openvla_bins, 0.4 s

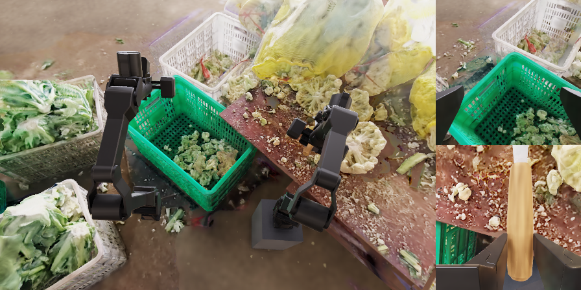R 309 6 873, 0 28 96, 85 51 -15, 18. L -221 -203 835, 1 -39 92, 100 5 1, 86. Camera 931, 0 -46 -89

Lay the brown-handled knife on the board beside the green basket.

81 118 180 142 78 44 0 128 128 128 128 128 128 255
